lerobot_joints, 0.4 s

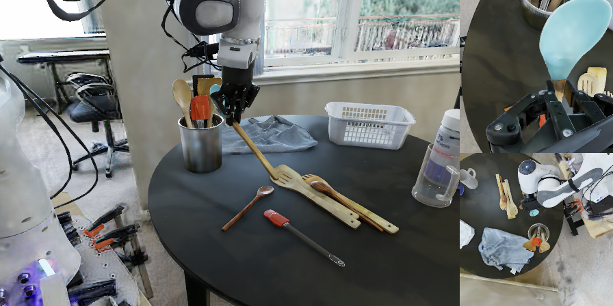R joints -19 -6 9 -136 19 131 76, 490 -43 222, 7 20 -98, 99 -12 4, 20. Camera 10 -572 495, 59 67 -46, 74 -67 -2
{"j1.pos": -18.9, "j2.pos": -6.5, "j3.pos": 9.2, "j4.pos": -136.4, "j5.pos": 18.5, "j6.pos": 130.6, "j7.pos": 76.3, "grip.pos": 23}

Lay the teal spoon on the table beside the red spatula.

{"j1.pos": -20.9, "j2.pos": -7.3, "j3.pos": 7.8, "j4.pos": -143.1, "j5.pos": 12.8, "j6.pos": 139.7, "j7.pos": 71.6, "grip.pos": 0}
